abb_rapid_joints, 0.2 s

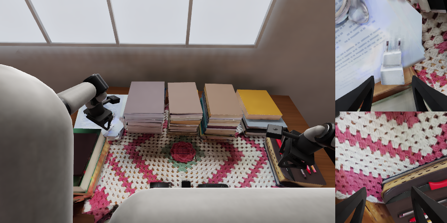R joints -61 82 -90 -108 30 27 -30, 342 -338 151, 9 15 -98, 87 -50 0, 57. L joints -38 38 -39 -71 2 66 -51, 527 343 99, -1 1 -100, -55 -84 0, 48. Torso joints 720. Base. Camera 61 61 672, 69 0 -72, 0 -100 0
T_ROB_R: MoveAbsJ [-61.5,81.7,-89.7,-108.2,29.7,26.7,-29.8], vmax, fine, tool0;
T_ROB_R: g_MoveTo 56.9;
T_ROB_L: MoveAbsJ [-38.2,37.6,-39.1,-71.2,1.6,65.5,-50.6], vmax, fine, tool0;
T_ROB_L: g_MoveTo 48.1;
Set_torso [720.0];
Set_base [0.0,0.0,0.0];

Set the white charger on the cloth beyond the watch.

T_ROB_R: g_MoveTo 58.6;
T_ROB_L: MoveAbsJ [-37.4,36.3,-38.7,-69.2,0.7,64.4,-50.4], vmax, fine, tool0;
T_ROB_L: g_MoveTo 49.2;
